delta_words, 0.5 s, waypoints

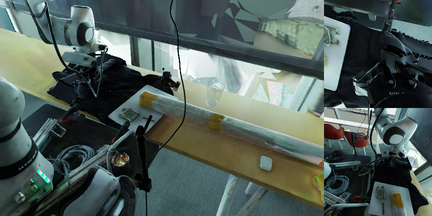R -336 646 876, -8 99 -12, -97 -5 25, 25. Camera 745, 0 67 74, 100 0 0

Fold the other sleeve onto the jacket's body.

R right 50 up 41 away 51 tipaway 2 ccw 3 tipright 1 close 25
